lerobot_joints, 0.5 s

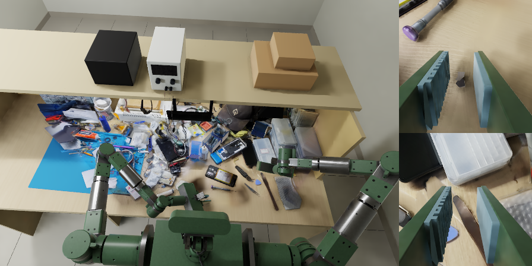R joints 38 59 -42 -119 79 57 97, 437 -352 100, 46 -7 -88, -18 -98 -1, 21. L joints 1 82 26 -135 -20 59 -85, 284 -41 31, 30 -67 -68, -92 -40 -1, 21. Camera -108 11 1195, 56 0 -83, 4 -100 3
{"right_j1.pos": 37.6, "right_j2.pos": 59.4, "right_j3.pos": -42.4, "right_j4.pos": -118.5, "right_j5.pos": 78.9, "right_j6.pos": 57.5, "right_j7.pos": 97.5, "right_grip.pos": 24, "left_j1.pos": 1.2, "left_j2.pos": 81.5, "left_j3.pos": 26.1, "left_j4.pos": -134.8, "left_j5.pos": -20.0, "left_j6.pos": 59.2, "left_j7.pos": -84.6, "left_grip.pos": 24}

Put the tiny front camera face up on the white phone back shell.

{"right_j1.pos": 37.6, "right_j2.pos": 59.4, "right_j3.pos": -42.4, "right_j4.pos": -118.5, "right_j5.pos": 78.9, "right_j6.pos": 57.5, "right_j7.pos": 97.5, "right_grip.pos": 23, "left_j1.pos": 21.0, "left_j2.pos": 71.0, "left_j3.pos": 28.2, "left_j4.pos": -133.7, "left_j5.pos": 13.5, "left_j6.pos": 56.9, "left_j7.pos": -83.2, "left_grip.pos": 24}
